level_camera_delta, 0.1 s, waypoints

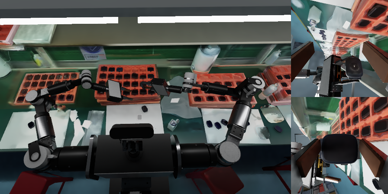R 1 961 626, -85 37 37, 38 92 -4, 52. L -98 989 565, 82 56 9, -20 13 97, 63. Camera 1271, 0 87 49, 100 -1 0

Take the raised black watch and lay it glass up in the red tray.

R539526572510505467489 L473554453486492540501
